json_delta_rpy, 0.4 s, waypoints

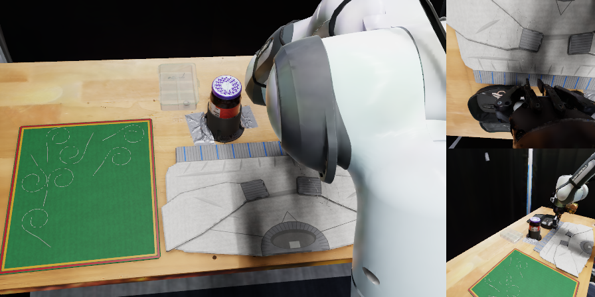R 589 -52 41, 1 -1 -100, -12 99 -1, 23. Camera -8 214 856, 57 -10 -81, -6 -100 8

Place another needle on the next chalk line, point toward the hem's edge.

{"arm": {"position": {"x": -48.4, "y": 100.1, "z": 82.4}, "rotation": {"roll": 0.3, "pitch": 0.7, "yaw": 30.2}, "grip": 0.27}}
